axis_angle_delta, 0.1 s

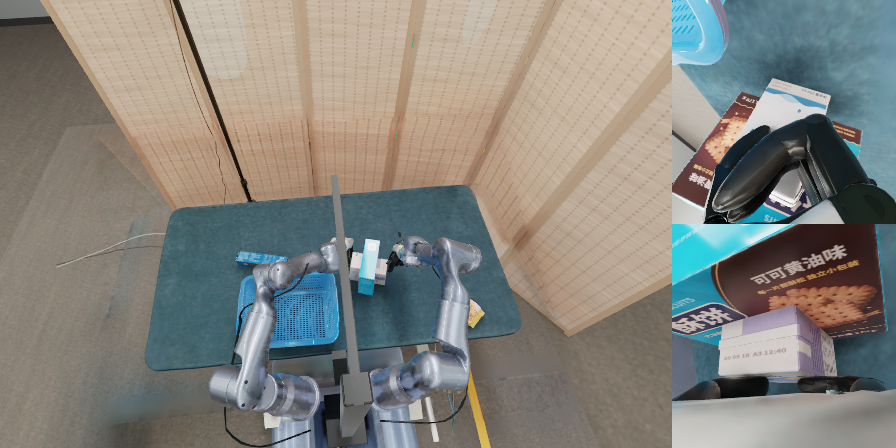R 430 -210 110, -23 65 -72, 83 -26 -50, 21, tips -17 96 112, -34 118 133, -35 78 86, -47 79 69, -62 78 62. L 466 -69 110, -44 -46 -77, 90 -23 -38, 22, tips 18 96 111, 39 119 131, 37 79 83, 48 81 66, 63 81 57. Camera -137 18 1277, 56 -3 -83, -7 -100 -1

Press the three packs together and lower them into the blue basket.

right position: 0.3 1.6 2.5; rotation: 0.94 -0.16 0.30 2.2; gripper: 2.0
left position: -0.4 -1.5 2.6; rotation: -0.93 0.01 -0.37 1.7; gripper: 2.0; thumb: 0.0 0.0 0.0
